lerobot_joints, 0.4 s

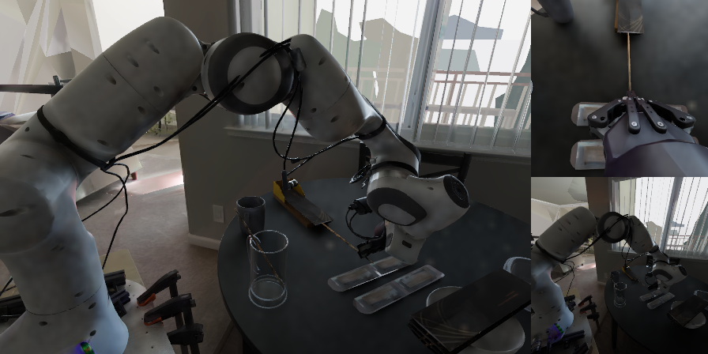R joints -12 52 -6 -87 48 122 50, 670 -76 35, 8 58 -81, 99 -13 0, 5. Camera 52 -504 562, 51 76 -39, 83 -56 1
{"j1.pos": -12.3, "j2.pos": 52.3, "j3.pos": -5.7, "j4.pos": -87.1, "j5.pos": 48.3, "j6.pos": 121.7, "j7.pos": 49.9, "grip.pos": 5}

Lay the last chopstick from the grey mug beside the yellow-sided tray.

{"j1.pos": -10.8, "j2.pos": 51.0, "j3.pos": -5.6, "j4.pos": -88.6, "j5.pos": 48.6, "j6.pos": 123.0, "j7.pos": 51.3, "grip.pos": 0}
